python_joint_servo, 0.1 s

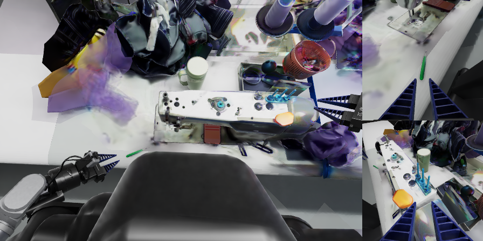R joints 62 -114 -35 -65 -6 -81 -21, 361 -434 328, 44 76 -49, 87 -50 0, 29. L joints 45 62 3 -120 -58 -34 6, 195 257 81, 46 -66 -59, -82 -57 0, 25. Camera 120 -15 865, 30 1 -95, 4 -100 0
right.servo_j([1.086, -1.982, -0.615, -1.141, -0.112, -1.409, -0.372])
right.gripper.move(0.029)
left.servo_j([0.783, 1.087, 0.057, -2.089, -1.013, -0.595, 0.111])
left.gripper.move(0.025)

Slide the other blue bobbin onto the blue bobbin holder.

right.servo_j([1.083, -1.976, -0.616, -1.126, -0.109, -1.429, -0.371])
left.gripper.move(0.026)
